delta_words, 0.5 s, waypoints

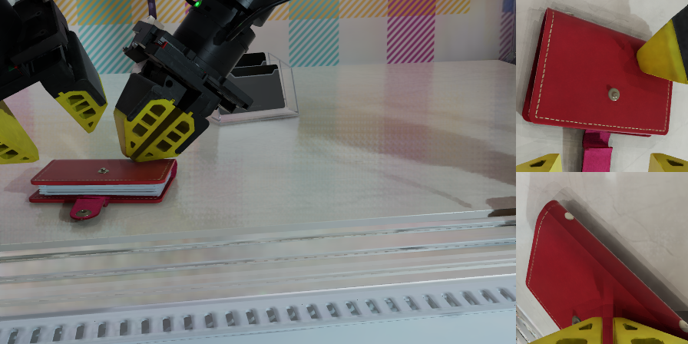R -103 149 552, -58 76 -28, 68 64 35, 4. L -147 119 483, 31 79 53, 90 -43 12, 40. Camera 180, 0 30 95, 100 1 0

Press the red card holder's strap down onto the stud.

R down 8 near 1 tipnear 2 ccw 2 tipright 1 close 3 L left 8 down 10 near 10 tipnear 17 cw 4 tipright 19 open 1
